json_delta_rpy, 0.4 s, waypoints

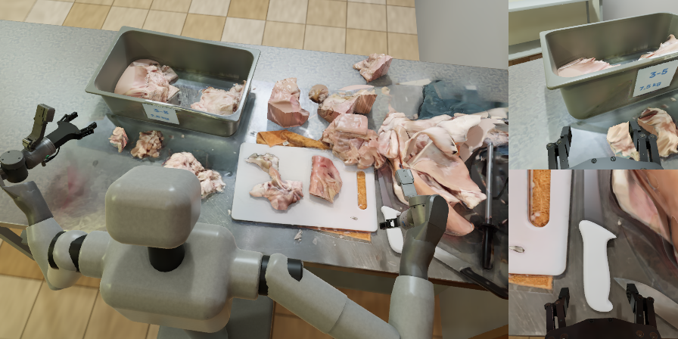R 274 -567 77, 29 -7 -96, 18 -98 12, 72. L 470 430 157, 89 -37 -27, -38 -92 0, 72. Camera -246 -207 1218, 50 6 -87, 13 -99 0

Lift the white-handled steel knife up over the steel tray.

{"right": {"position": {"x": 44.9, "y": -4.1, "z": -48.5}, "rotation": {"roll": 6.9, "pitch": 1.2, "yaw": 0.6}}}
